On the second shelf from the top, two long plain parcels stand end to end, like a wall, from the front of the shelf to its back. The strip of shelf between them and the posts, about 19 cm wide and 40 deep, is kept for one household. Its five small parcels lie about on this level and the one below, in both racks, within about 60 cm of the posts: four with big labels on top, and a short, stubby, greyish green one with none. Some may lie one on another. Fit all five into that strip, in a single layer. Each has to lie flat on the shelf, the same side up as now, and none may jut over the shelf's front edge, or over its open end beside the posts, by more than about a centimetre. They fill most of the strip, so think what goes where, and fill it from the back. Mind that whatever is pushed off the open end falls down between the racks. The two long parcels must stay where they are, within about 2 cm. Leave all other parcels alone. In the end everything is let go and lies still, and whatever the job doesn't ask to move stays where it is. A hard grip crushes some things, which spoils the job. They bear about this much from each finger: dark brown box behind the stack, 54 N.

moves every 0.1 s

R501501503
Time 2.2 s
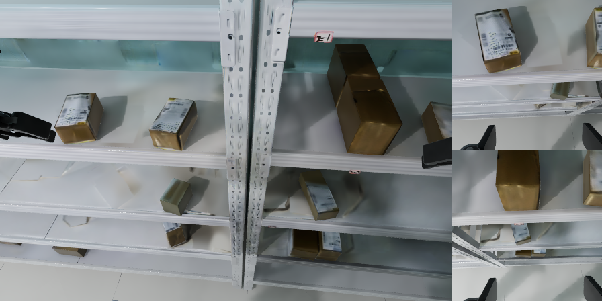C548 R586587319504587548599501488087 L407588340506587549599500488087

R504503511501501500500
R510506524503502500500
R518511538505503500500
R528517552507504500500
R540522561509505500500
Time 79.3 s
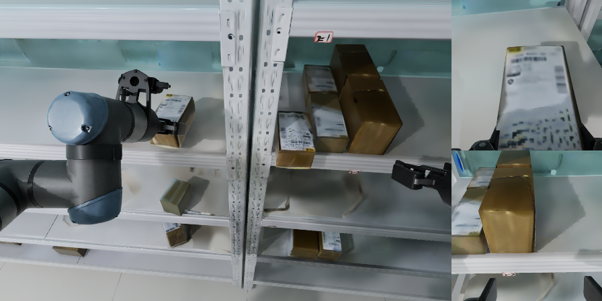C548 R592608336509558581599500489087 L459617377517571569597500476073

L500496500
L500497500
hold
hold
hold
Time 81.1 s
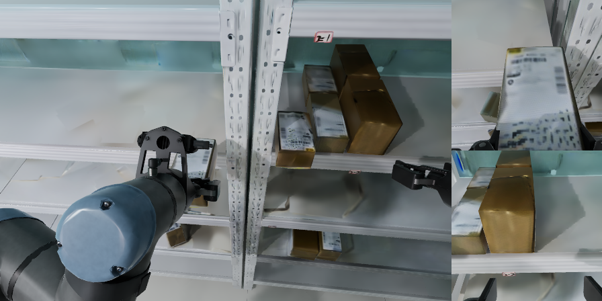C548 R592608336509558581599500489087 L478612329508572569599500488073

L501496450503496499490
L499498470502498500490
L499499484
L499500492
L499501496
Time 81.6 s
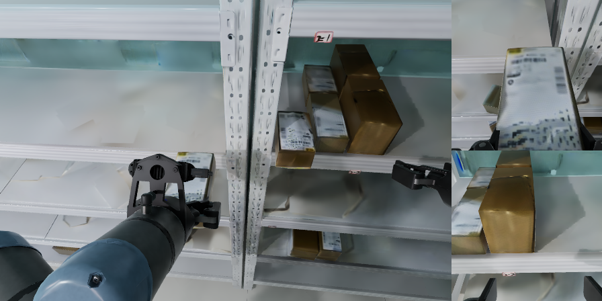C548 R592608336509558581599500489087 L478611319507570571600500491073

L500501498
hold
hold
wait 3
L505499503
L518497508
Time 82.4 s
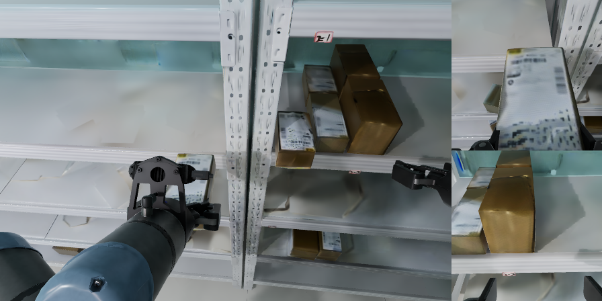C548 R592608336509558581599500489087 L478611319506571571600500491073

L539494514499499499490
L564492520
L590496523
L612502521
L626511515
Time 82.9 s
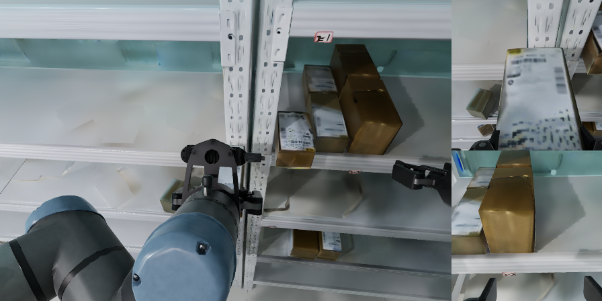C548 R592608336509558581599500489087 L498610324506571570600500492073

L601512509
L599518502501500500490
L589520497
L574518495502500500490
L553513495
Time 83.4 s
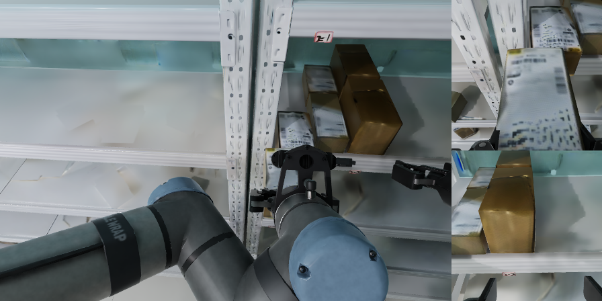C548 R592608336509558581599500489087 L527616325506571570600500492073

L532508496
L517504498
L509501499
L504500500
L502499500
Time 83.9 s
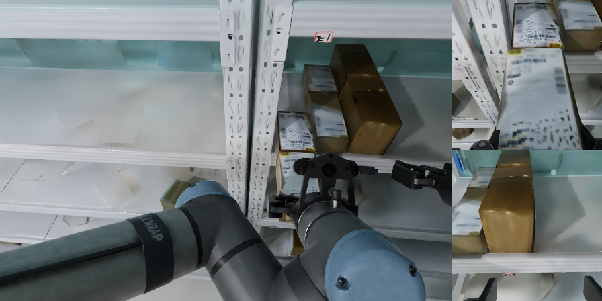C548 R592608336509558581599500489087 L533617324506570571600500492073

hold
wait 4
L500500506502500500490
L501501512504500500490
L501501517504500500490
L501503521
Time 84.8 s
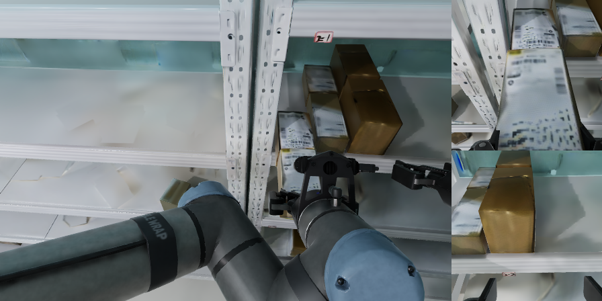C548 R592608336509558581599500489087 L534617326506568573600500492073

L502503523
L502502524
L502501525
L502501520
L502501520
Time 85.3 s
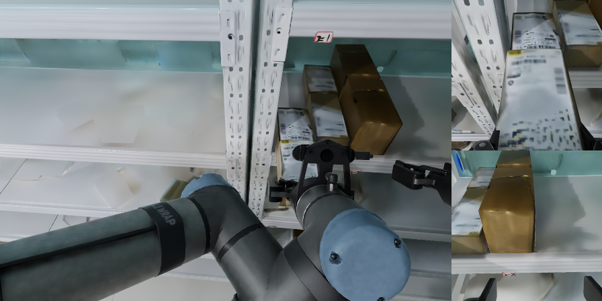C548 R592608336509558581599500489087 L534617333506567574600500492073

L502501520
L502501522
L502501523
L502501524
L502501519
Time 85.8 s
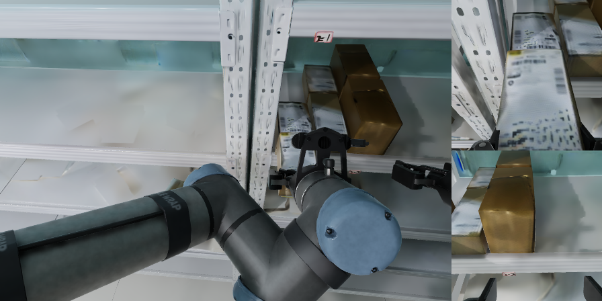C548 R592608336509558581599500489087 L535617340506567574600500492073

L502502519
L502503520
L502504521
L502505523
L502505524
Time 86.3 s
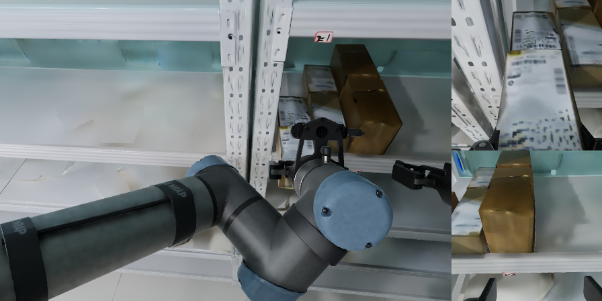C548 R592608336509558581599500489087 L536618346506567574600500492073

L502505524
L502505520
L502505520
L502505520
L502505522
